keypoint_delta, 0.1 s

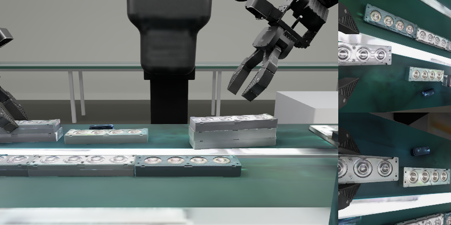R -391 200 695, 54 84 3, 7 -1 -100, 54. L 165 119 663, -54 84 -9, -17 0 99, 82. Camera 241, 0 24 97, 100 0 0

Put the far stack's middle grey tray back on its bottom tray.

R500490500504498460498499541 L500500500501500495499500504
